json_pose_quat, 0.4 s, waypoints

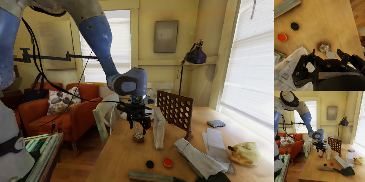R 508 36 56, -1 -1 -100, -49 87 -1, 88. Camera 305 -422 404, 38 90 -22, 92 -39 1
{"arm": {"position": [0.508, 0.036, 0.056], "rotation": [0.006, 0.253, -0.967, 0.004], "gripper": 0.088}}

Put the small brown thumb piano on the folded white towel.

{"arm": {"position": [0.508, 0.037, 0.011], "rotation": [0.004, 0.250, -0.968, 0.000]}}
